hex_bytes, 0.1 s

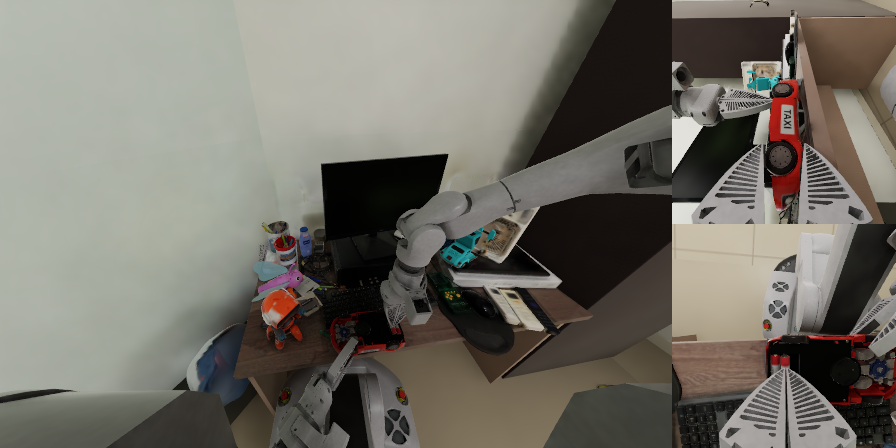R 170 563 320, -1 100 1, -99 -1 -10, 0. L 42 603 261, 61 -1 79, 1 100 1, 51. Base. Camera 645, 0 55 84, 100 1 0

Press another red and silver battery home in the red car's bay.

81180481580880B7F3FFF800800800800800800E5D800800800
